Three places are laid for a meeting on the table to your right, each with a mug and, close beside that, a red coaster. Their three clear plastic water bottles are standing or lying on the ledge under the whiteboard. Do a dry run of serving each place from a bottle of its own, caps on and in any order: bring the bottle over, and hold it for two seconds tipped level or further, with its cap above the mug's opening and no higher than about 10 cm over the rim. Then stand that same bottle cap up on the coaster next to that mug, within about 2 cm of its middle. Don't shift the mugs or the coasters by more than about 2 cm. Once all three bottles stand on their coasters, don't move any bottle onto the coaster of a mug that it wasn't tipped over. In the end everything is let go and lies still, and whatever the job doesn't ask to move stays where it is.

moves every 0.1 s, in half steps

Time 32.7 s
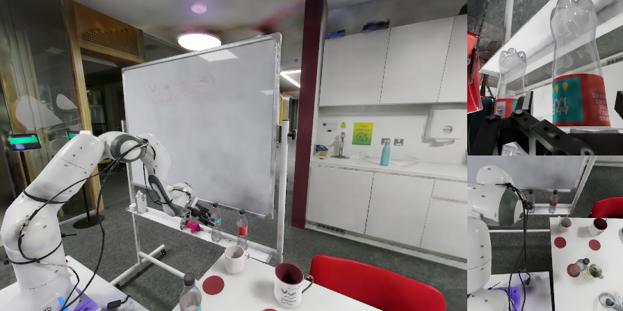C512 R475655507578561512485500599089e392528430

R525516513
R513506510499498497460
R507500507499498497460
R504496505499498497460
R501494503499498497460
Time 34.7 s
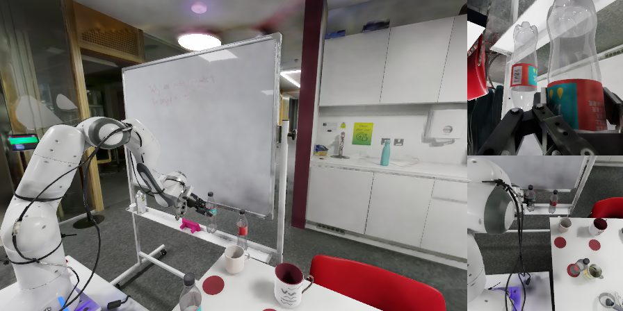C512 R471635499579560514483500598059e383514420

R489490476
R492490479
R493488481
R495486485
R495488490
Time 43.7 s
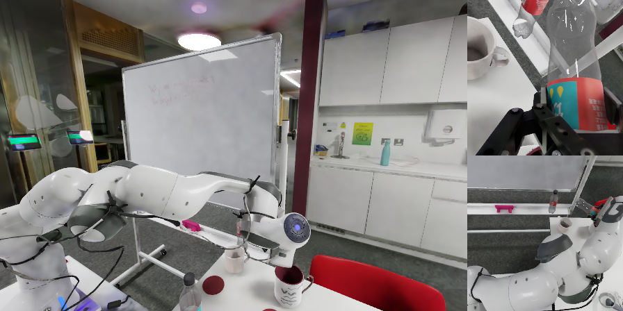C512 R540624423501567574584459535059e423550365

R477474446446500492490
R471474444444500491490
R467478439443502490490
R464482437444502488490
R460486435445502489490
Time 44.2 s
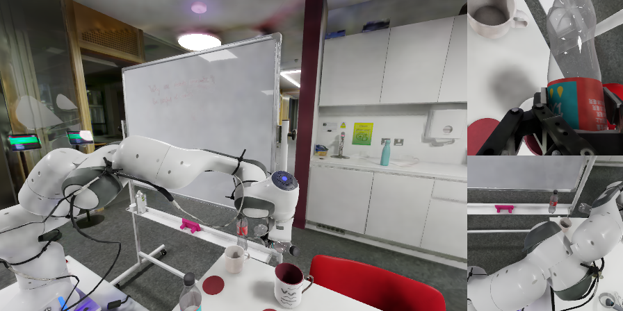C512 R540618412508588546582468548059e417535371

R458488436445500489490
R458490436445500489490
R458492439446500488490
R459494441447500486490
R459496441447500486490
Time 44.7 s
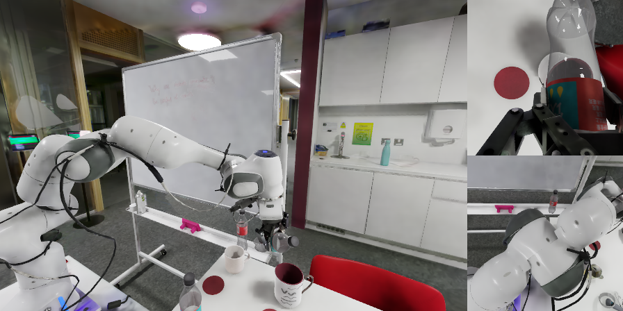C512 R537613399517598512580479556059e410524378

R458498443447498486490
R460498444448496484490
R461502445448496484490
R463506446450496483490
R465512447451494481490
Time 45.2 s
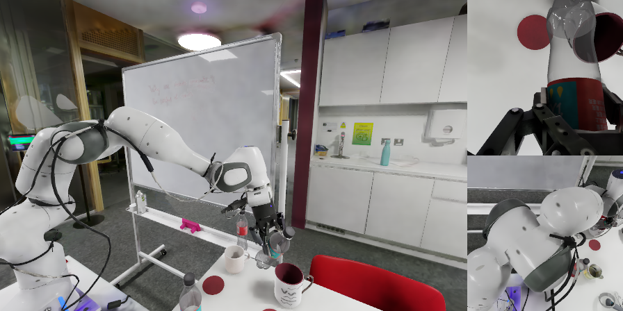C512 R535609386528593477579491561059e403517384

R468518449451492481490
R470528453453490480490
R474536458453490480490
R484560469457488478490
R494582480458486476490
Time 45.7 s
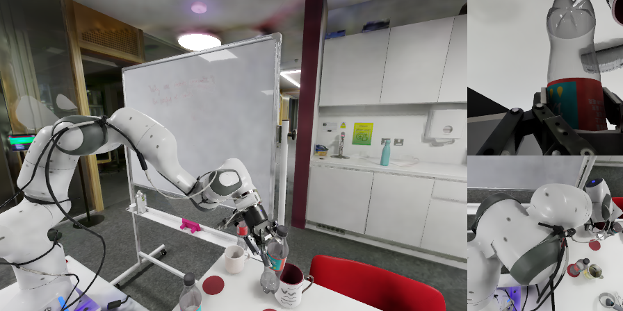C512 R534611375544574449577499564059e400515390

R496606500469484481490
R496618514478484486490
R496618521485486493490
R496600521489488495490
R496586518493490500490
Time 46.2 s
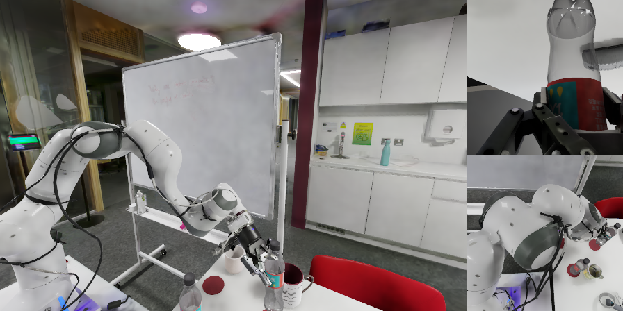C512 R533625374554561442574500568059e404520396

R497574517496492502490
R497560512500492504490
R500554512500492504490
R500552512500492504490
R501550513499494506490
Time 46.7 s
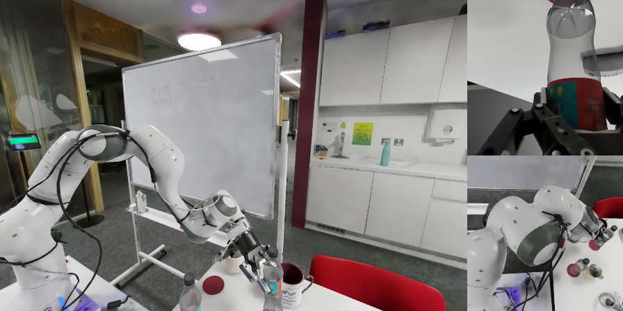C512 R533631374555560442573499568059e406522398

R500550514499494506490
R502552515499494506490
R501548513499494506490
R501548513499492506490
R501548513500492504490
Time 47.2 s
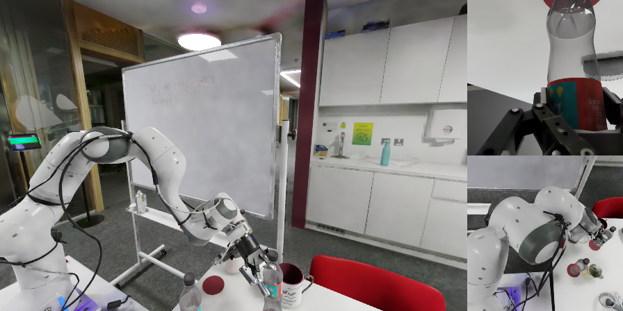C512 R533634375554560441573500568059e407524398

R501544513500492504490
R501540513500492504490
R501538513499494506490
R500536514499494506490
R500534514499494506490
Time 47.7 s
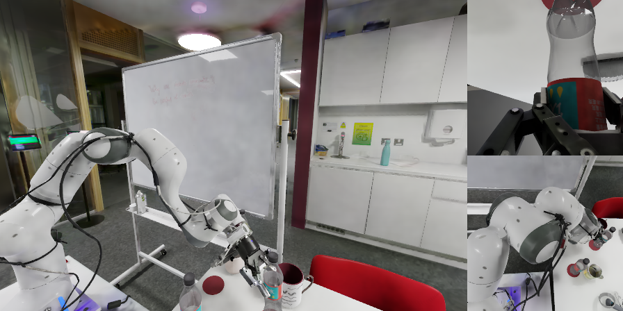C512 R533635375555560442573499568059e408525399

R499534513499494506490
R500530512499494506490
R502522508500494504490
R502510504
hold
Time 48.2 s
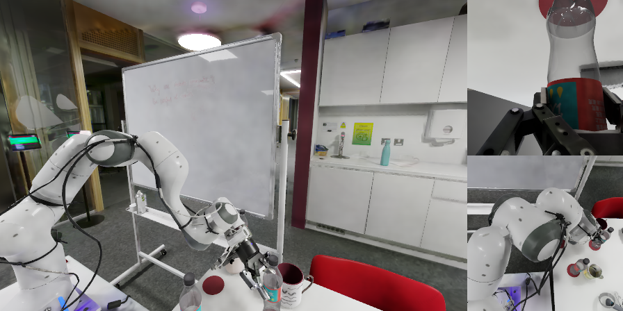C512 R533639376555561442572501570059e409526399

hold
hold
hold
hold
hold
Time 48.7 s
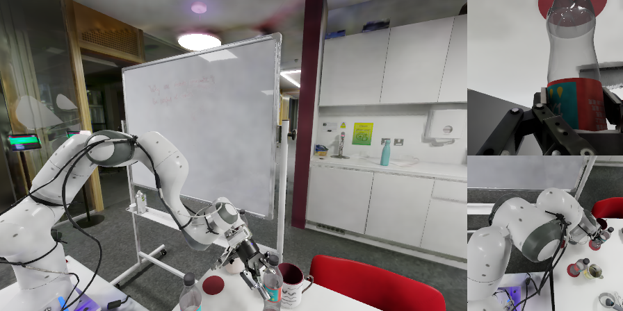C512 R533639376555561443571502570059e409526399

hold
hold
hold
R497500501500502500530
R497500501500502500530
R497500501500502500530
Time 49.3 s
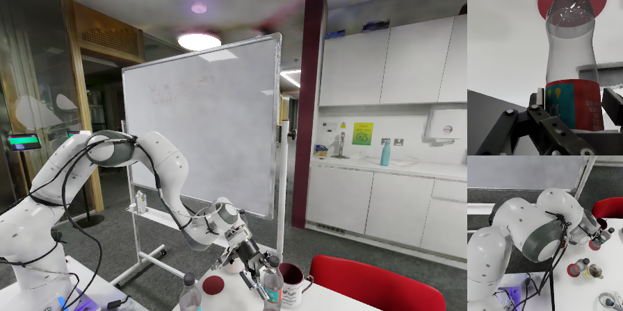C512 R533639376555561443571501570071e409526399

R498498499500502500522
R479476518500502500514
R461456537500502500505
R437432562500500500500
R412412577497500501500
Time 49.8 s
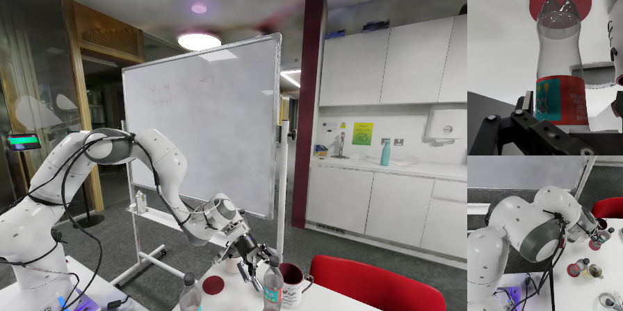C512 R532635383557562445569500572089e407523400

R408424584496494502500
R409444585496490502500
R416466577498488503500
R427482572495484504500
R437490571494482501500
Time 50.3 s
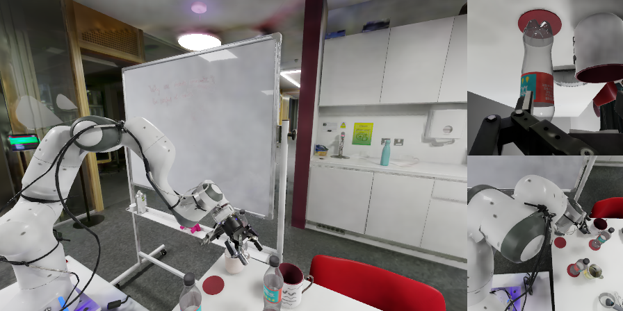C512 R521628401561562451562501579089e397515402

R442492574494480501500
R447496578497480498500
R449498581499478497500
R452500584501478498500
R454504585501478498500
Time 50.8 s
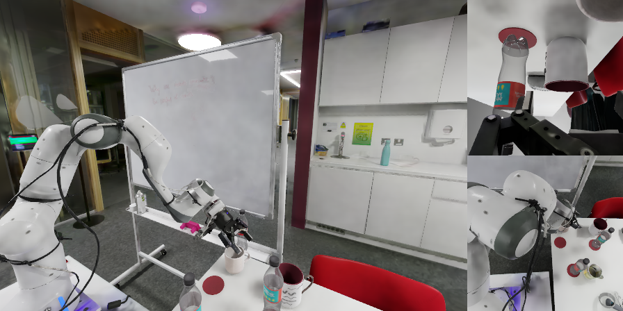C512 R514630418568562460548503587089e393513405

R457506584501476498500
R457506584503476499500
R457508584504476498500
R459508585504476498500
R459510585504476498500
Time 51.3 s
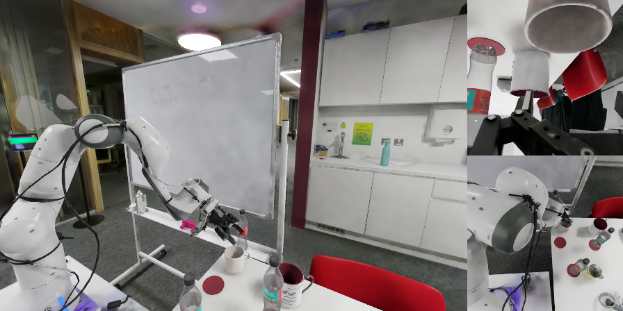C512 R509632436574562473532503595089e391513408

R460512586503476499500
R463516585503476499500
R466518588503476499500
R469522587504476498500
R473522592504474498500
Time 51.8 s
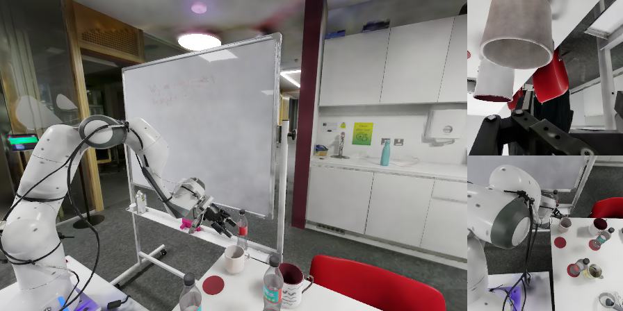C512 R502635453577562487515503599089e390514411

R478522592504474498500
R483522595504474498500
R486522598504476498500
R488522594504478498500
R493518571504484498500
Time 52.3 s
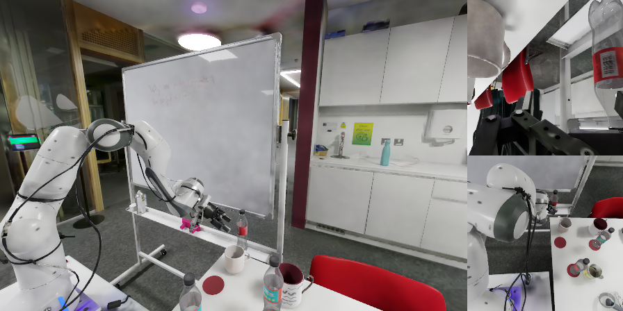C512 R498638469579562500498502600089e391517415

R497516562504486498500
R499514554504486498500
R500512552504488498500
R499512547506490499500
R500510542506492499500
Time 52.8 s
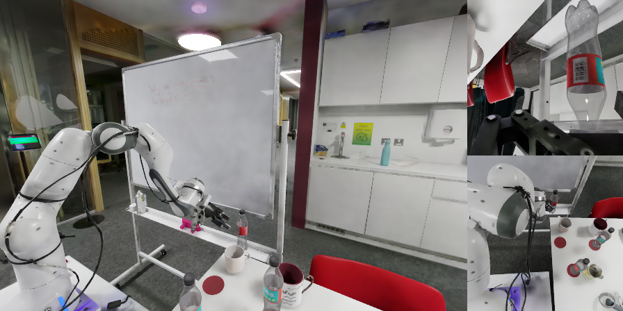C512 R497640478579561507490502599089e393519418

R499510535506492499500
R500508531504494498500
R500508531504494498500
R500506531503494499500
R498506529503496499500
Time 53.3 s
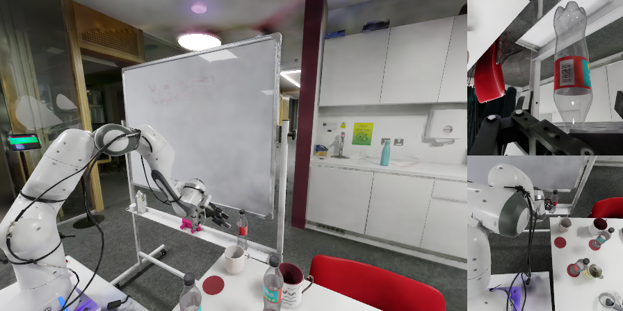C512 R496641482579561510486502599089e393521419

R500504523
R499504516
R500504512
R501502510
R502502508
R502502508
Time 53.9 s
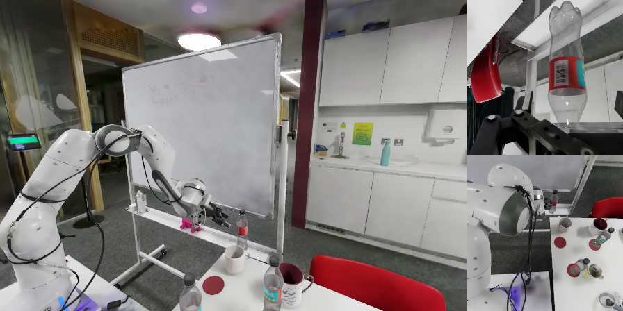C512 R496641484579561511485501599089e394521420

R500502507
R501502503
hold
hold
hold
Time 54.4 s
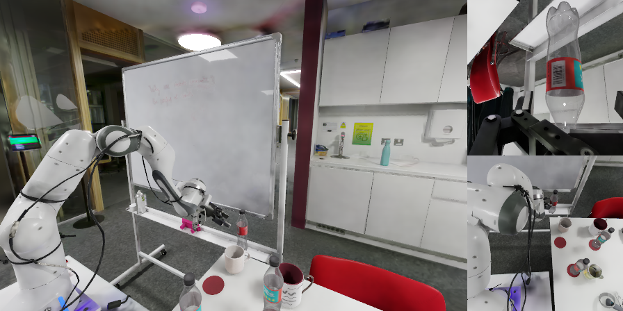C512 R496642485579561511485501599089e394522421

hold
hold
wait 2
R521514504
R541530507
R563546509
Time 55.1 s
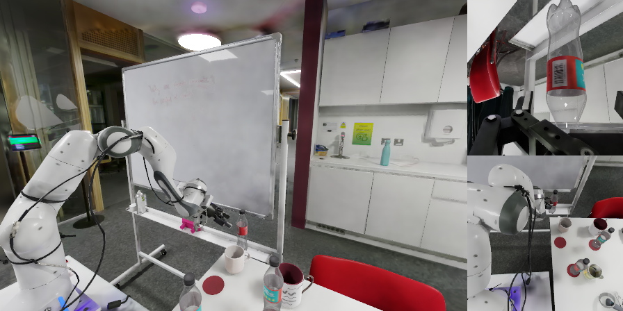C512 R499643485579560511485501599089e395524421

R575558512
R581564513
R583566514
R571556514
R561546512
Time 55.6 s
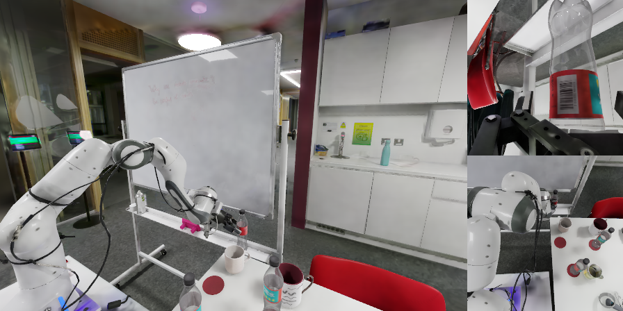C512 R511653486579560511486500599089e403535425

R543530510
R531518507
R518508504499498502460
R511502502499498502460
R506500499499498502460
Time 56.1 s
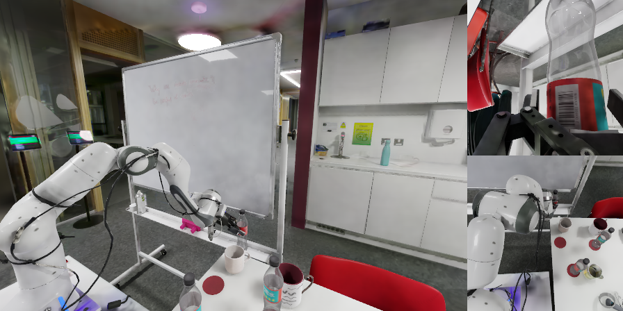C512 R515656488579560512485500599072e406540426

R504498498499498502460
R502500497499498502460
R501500494499500502460
R501500494499500502460
R501500494499500502460
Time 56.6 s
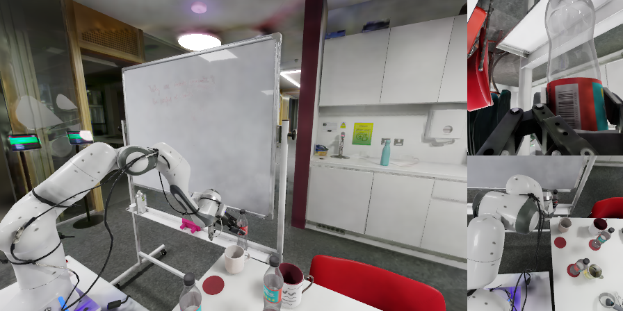C512 R515656488579560512485500599059e406540426

R500482493
R497464493
R485432474
R471402456
R457390437
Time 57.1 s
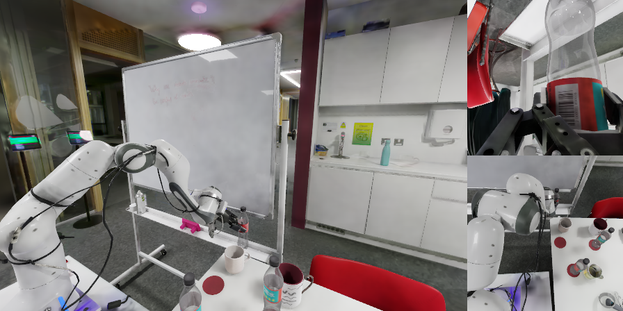C512 R515649486579560513484499599059e405536423

R446386424
R446406428
R449426438
R459454456
R470472469
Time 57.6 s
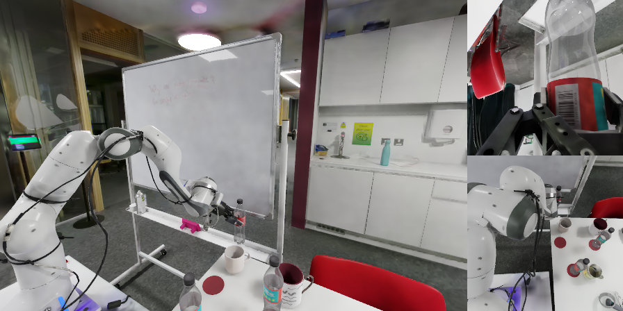C512 R510636478579560513484499599059e399523416

R478484479
R485488483
R488488485
R490486486
R490486489
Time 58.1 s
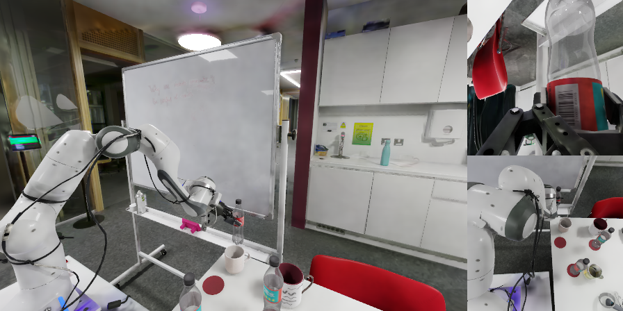C512 R509635476578561513484499599059e397522416

R494488491
R496492495
hold
hold
hold
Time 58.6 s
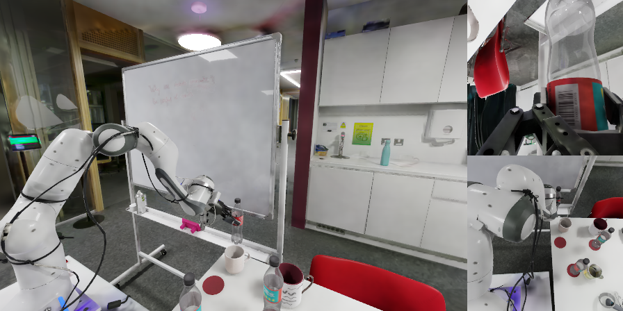C512 R508634475578561513484500599059e396520415

R503502502
R503502502
R503502502
R503502502
R502504501
